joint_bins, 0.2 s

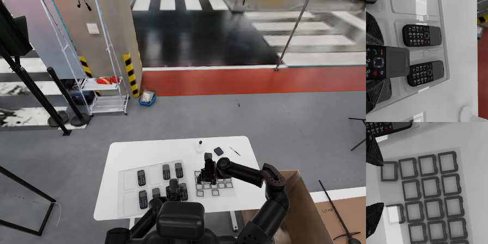R joints -86 -49 102 -104 -159 24 -71, 398 -173 107, 2 -4 -100, -12 -99 3, 59. L joints -6 21 -42 -120 59 40 70, 409 34 61, 71 -1 -70, 1 -100 2, 54. Camera -55 1 1279, 65 -2 -76, -3 -100 1

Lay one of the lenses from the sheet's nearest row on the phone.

128 127 128 128 128 130 129 164 124 135 143 133 135 127 121 82
